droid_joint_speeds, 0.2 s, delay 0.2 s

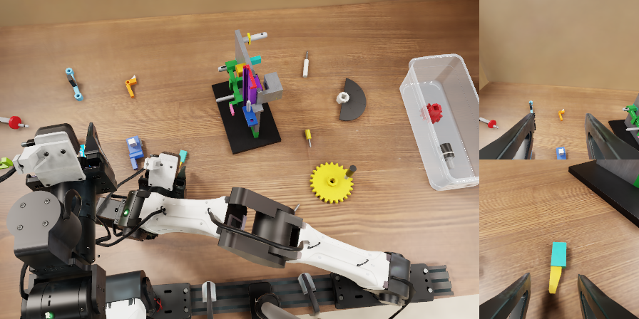R joints 72 152 121 -58 61 89, 291 179 28, 83 -26 -49, -30 -95 -1, 41. L joints 5 26 47 -29 -1 0, 228 271 363, 98 10 -14, 10 -100 1, 43. Camera -41 47 891, 37 -2 -93, -8 -100 -1

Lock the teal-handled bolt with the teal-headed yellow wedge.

[-0.04, 0.20, 0.25, -0.22, 0.11, 0.18, 0.56, 0.00, 0.00, 0.00, 0.00, 0.00, 0.00, 0.54]
